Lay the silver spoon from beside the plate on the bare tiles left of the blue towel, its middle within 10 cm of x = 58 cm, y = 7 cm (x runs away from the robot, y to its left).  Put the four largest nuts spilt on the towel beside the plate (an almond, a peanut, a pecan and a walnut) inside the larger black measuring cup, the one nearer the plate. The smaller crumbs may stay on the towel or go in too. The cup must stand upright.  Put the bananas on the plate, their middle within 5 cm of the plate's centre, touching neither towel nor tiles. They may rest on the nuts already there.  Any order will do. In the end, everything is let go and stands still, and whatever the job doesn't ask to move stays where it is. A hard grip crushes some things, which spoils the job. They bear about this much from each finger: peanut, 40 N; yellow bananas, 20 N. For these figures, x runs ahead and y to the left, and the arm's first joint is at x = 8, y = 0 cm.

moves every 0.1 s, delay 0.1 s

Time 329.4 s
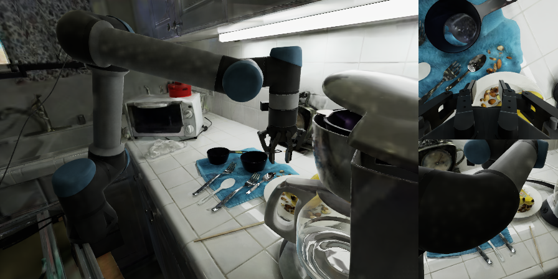C523 R547577392501600500600499499036

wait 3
R497501498500503501500
R488501492500510501500
R476502484500520500500
R465502477500530500500
R458503474500536500500
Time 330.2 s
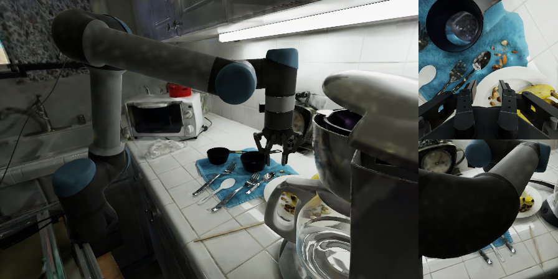C523 R541578389500600500599500484036

R454503474500539500500
R453505476500538499500
R457505480499535499500
R465505485500529500500
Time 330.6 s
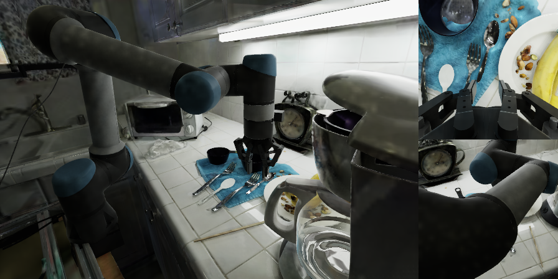C523 R523581380500600500578500437036

R478502491500519500500
R490500495500509500500
R497498498
R500498498
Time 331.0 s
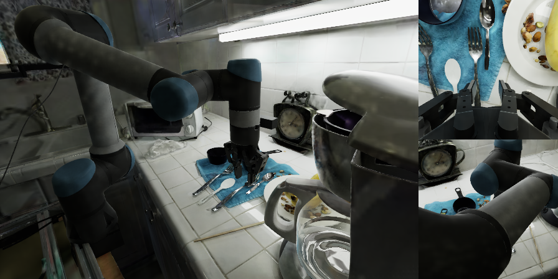C523 R518582378499600500567501425036

R500498498
R500499498
R500499498
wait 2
R500505499500500499483
R501510498500500499483
R501514498500500500484
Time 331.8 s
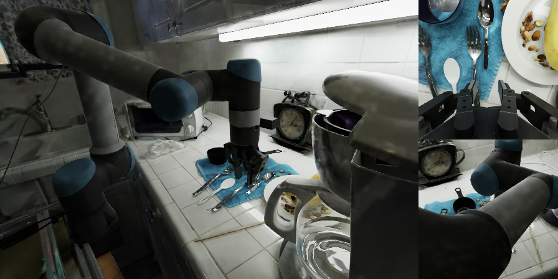C523 R518583377500600500566500425020

R501513499
R500510500
R500510500
R500511500
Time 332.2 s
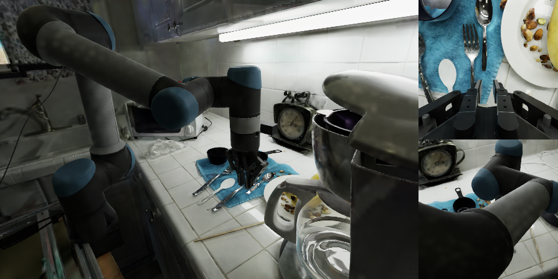C523 R518586377500600500566500425019

R499512500
R499510500
R499509500
R500510501
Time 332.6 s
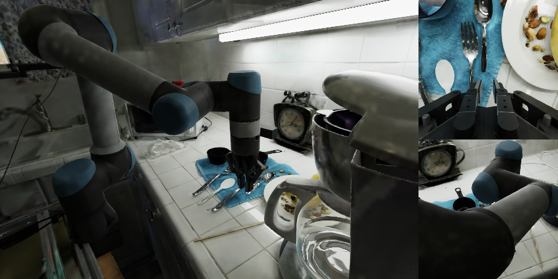C523 R518589377500600500566500425019

R499510501
R499509501
R499508500
R500507500
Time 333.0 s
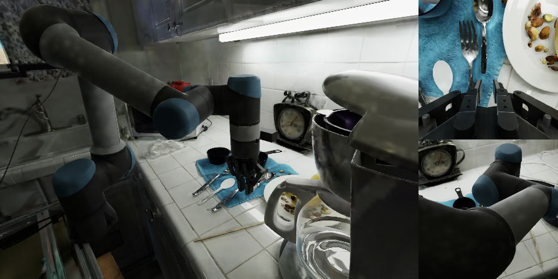C523 R518591377500600500566500425019

R500507500
R499507501
R499507501
R499506501
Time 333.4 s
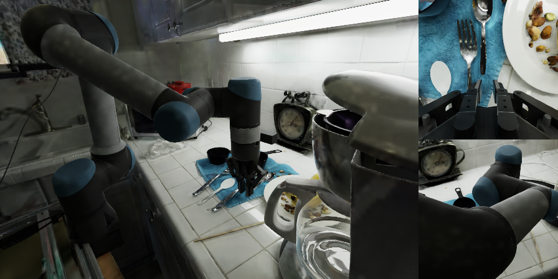C523 R518593377500600500566500425019

R500506501
R499506501
R499506501
R499506501
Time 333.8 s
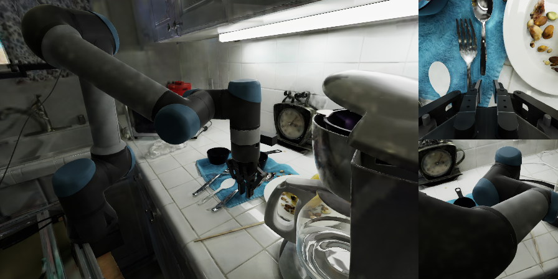C523 R518593377500600500566500425019

R500505501
R499505501
R499505501
R499505502
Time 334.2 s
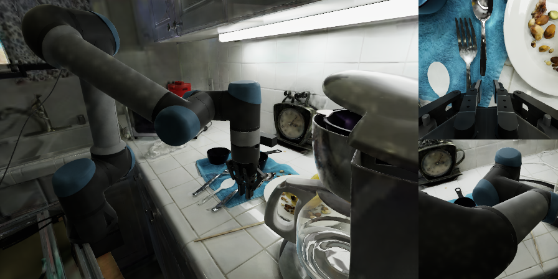C523 R518594377500600500566500425019

R499504502
R499503503
R499502503
R499502503
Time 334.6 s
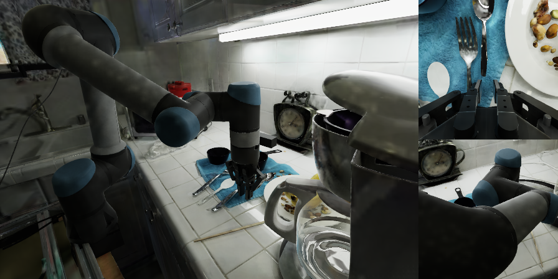C523 R518595377500600500566500425019

R499502502
R499502501
hold
R500501501
hold
R499502502
R499502503
R501502504
R503501504
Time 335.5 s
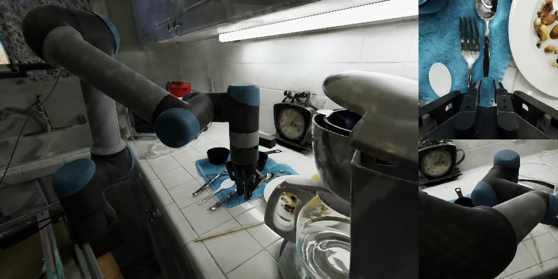C523 R518596378500600500566500425019

R507501506
R510500508
R513500509
R500500500
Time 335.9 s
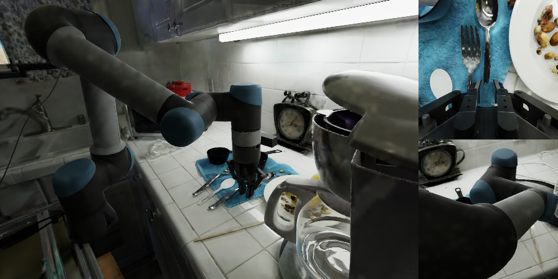C523 R519596379500600500566500425019

R500500500
R486499492
R489499493
R492499495
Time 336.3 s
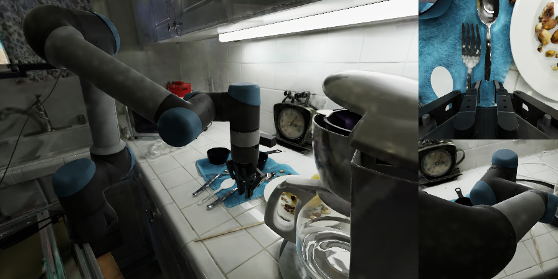C523 R517596379500600500566500425019

R496499497
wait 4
R500498499
R500497500
R502497501
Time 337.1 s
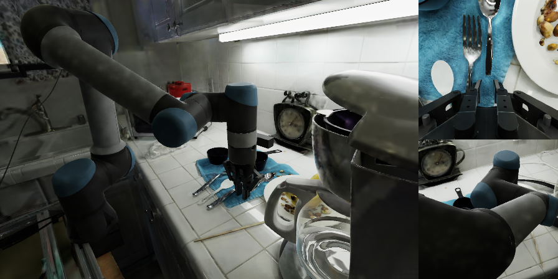C523 R516595378499600500566500425019

R505497502
R507498502
R506499503
R505499503
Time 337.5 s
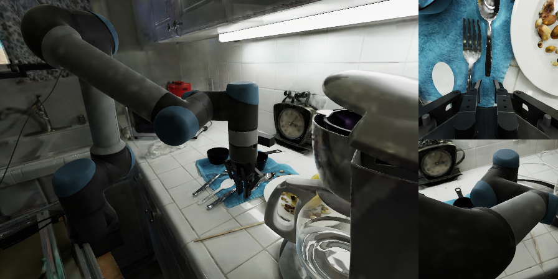C523 R517595378500600500566500425019

R505499503
R505500502
R505500502
R505500502
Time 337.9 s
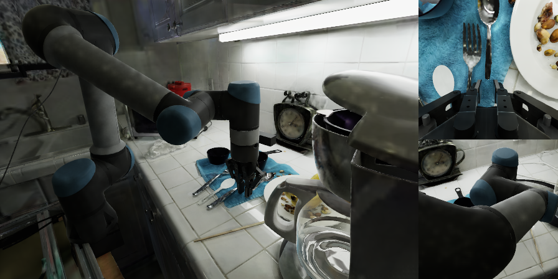C523 R518595379499600500566500425019

R505499502
R504500502
R504500503
R505500503
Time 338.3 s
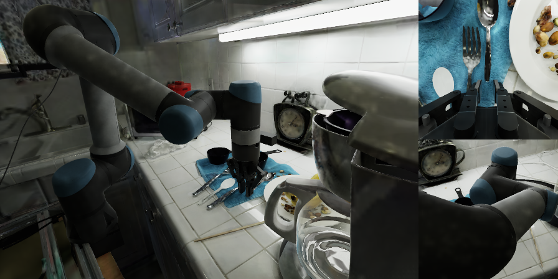C523 R519595380500600500566500425019

R505500503
R505500502
R504500502
R505500502
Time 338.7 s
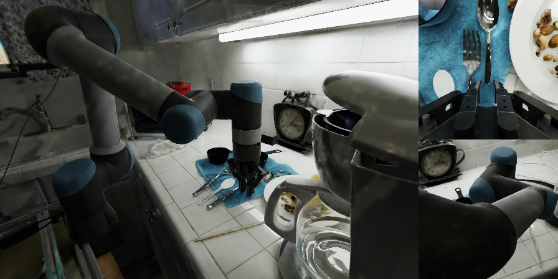C523 R520595380500600500566500425019

R505500502
R504500502
R503500501
R502500501
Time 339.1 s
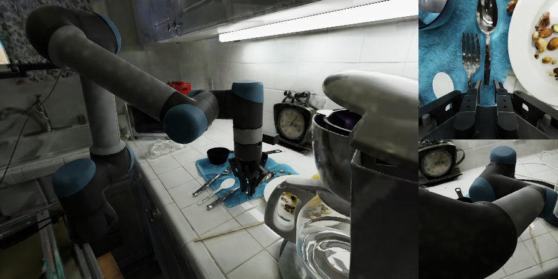C523 R521595381500600500566500425019

R502500501
hold
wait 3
R505500503
R510501507
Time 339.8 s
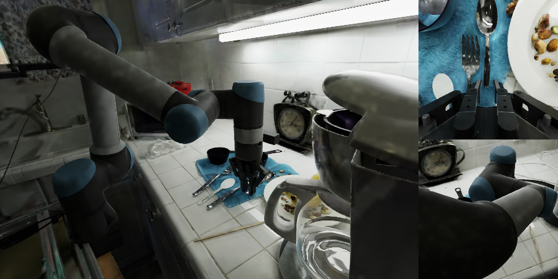C523 R521595381500600500566500425019

R509502506
R503502503
R500502500
R500503500
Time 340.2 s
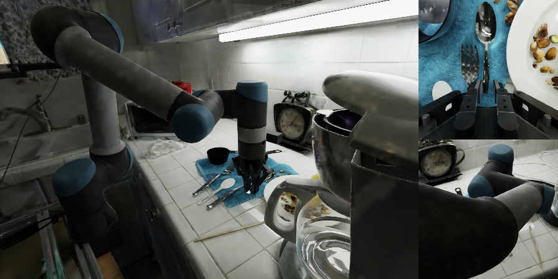C523 R524595383500600500566500425019

R500502500
hold
R499501500500500500485
R499501500500500500485
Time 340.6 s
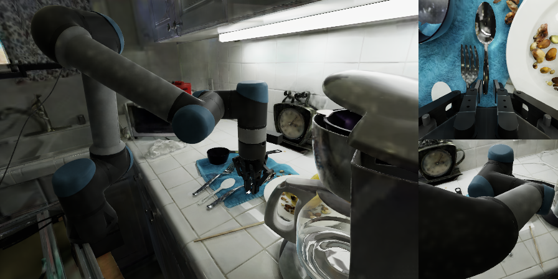C523 R524595383500600500566500425018

R499501500500500500486
R499501500500500500492
R499500500500500500492
R499500500500500500492
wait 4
R499499500
R499497500
R499491500
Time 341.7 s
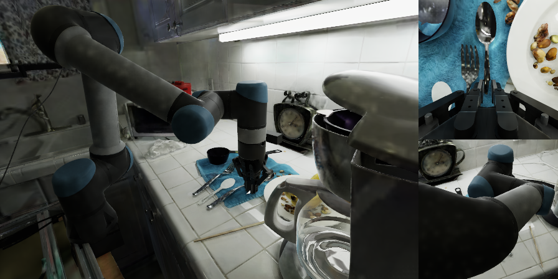C523 R524595383500600500566500425012

R500486499
R501481499
R502481499
R503480499
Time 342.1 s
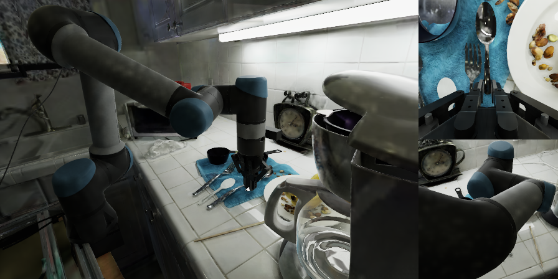C523 R523591383499600500566501425012

R503480499
R503480499
R503480499
R503480499
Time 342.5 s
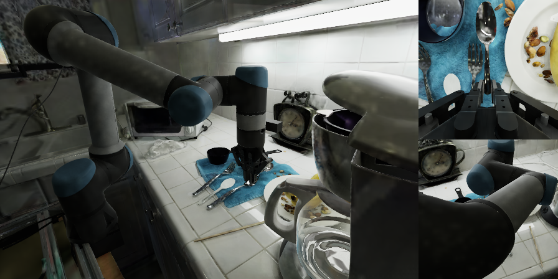C523 R523586383499600500566501425012

R503479499
R502485499
R503491499
R503496499
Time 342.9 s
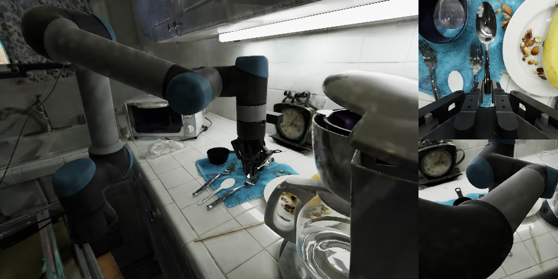C523 R523581383499600500566501425012

R503497499
R502497499
R502497499
R502498499
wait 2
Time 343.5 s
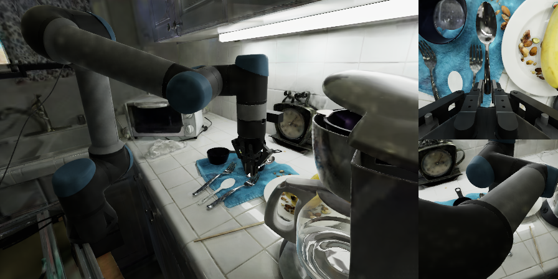C523 R523580383500600500566500425012

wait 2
R499500510
R496500538
R489499577
R477499612
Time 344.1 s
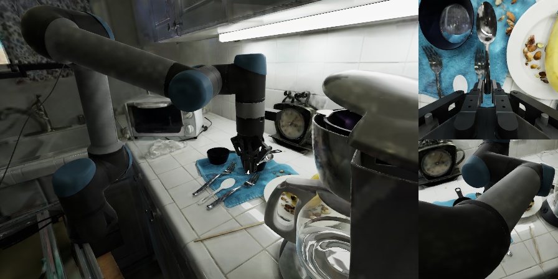C523 R523580390500600500566500425012

R461500631
R445501636
R433501627500501500490
R429501609
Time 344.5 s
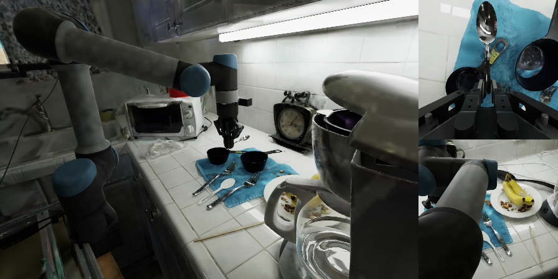C523 R505579441500600500566500425012

R435501582
R454501551
R477501522
R492502506
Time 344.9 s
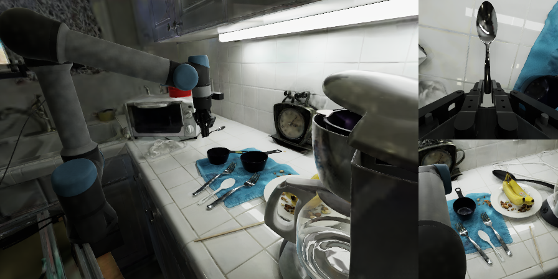C523 R487579463500600500566500425012

R497502500
R497502500
R497502499
R497502500
R498501500
hold
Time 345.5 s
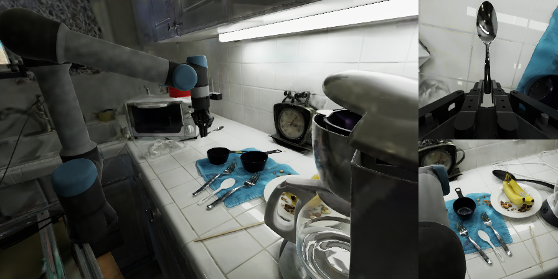C523 R487579463500600500566500425012

R500506500
R500512500
R500517500
R500518500
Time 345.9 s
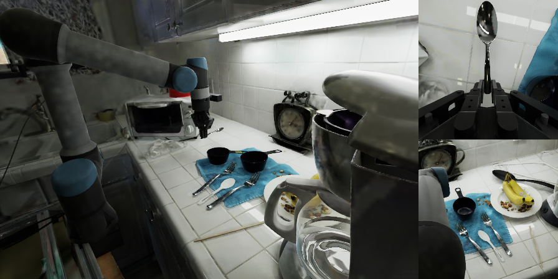C523 R487582463500600500566500425012

R500518500
R500518500
R500518500
R500519500
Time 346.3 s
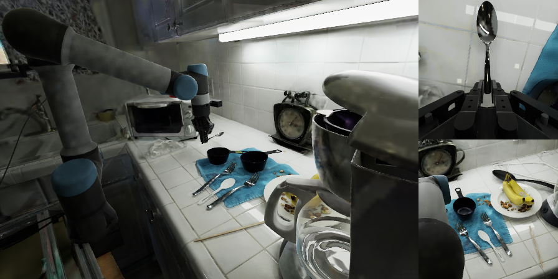C523 R487588463500600500566500425012

R500519500
R500519500
R500515500
R500512500
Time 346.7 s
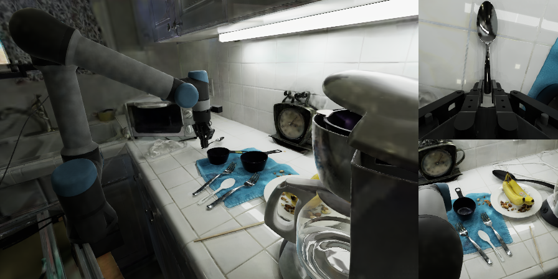C523 R487594463500600500566500425012

R500507500
R500505499
R500503499500500500514
R500502500500500500511
